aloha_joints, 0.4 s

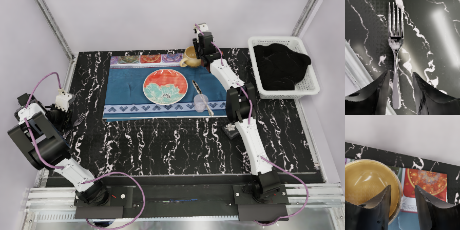R joints 17 159 145 -13 14 -6, 695 -134 89, 90 3 -44, 14 -97 21, 31. L joints 40 100 63 -40 30 63, 297 478 63, 49 -24 -84, -46 -89 -1, 31. Camera -196 4 982, 50 2 -87, -1 -100 -3
[0.696, 1.739, 1.104, -0.691, 0.517, 1.107, 0.36, 0.300, 2.776, 2.530, -0.231, 0.236, -0.111, 0.37]

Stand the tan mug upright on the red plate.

[0.703, 1.793, 1.159, -0.729, 0.505, 1.124, 0.35, 0.303, 2.814, 2.580, -0.229, 0.239, -0.108, 0.36]
